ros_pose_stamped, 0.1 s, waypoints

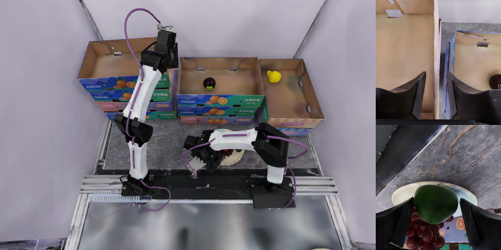R 155 -42 45, 6 -9 -99, 70 71 -3, 83. L 498 153 346, 82 3 -57, 2 -100 -2, 36. Camera -180 47 955, 49 3 -87, -1 -100 -5
right_pose: {position: {x: 0.1555, y: -0.0423, z: 0.0447}, orientation: {x: 0.377, y: 0.924, z: -0.032, w: 0.045}}
right_gripper: {position: 0.0833}
left_pose: {position: {x: 0.4977, y: 0.1535, z: 0.3460}, orientation: {x: -0.885, y: -0.003, z: -0.465, w: 0.015}}
left_gripper: {position: 0.0363}

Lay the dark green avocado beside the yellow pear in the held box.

right_pose: {position: {x: 0.1584, y: -0.0465, z: 0.0389}, orientation: {x: 0.384, y: 0.922, z: -0.035, w: 0.042}}
right_gripper: {position: 0.0841}
left_pose: {position: {x: 0.4962, y: 0.1546, z: 0.3453}, orientation: {x: -0.888, y: -0.005, z: -0.460, w: 0.009}}
left_gripper: {position: 0.0000}
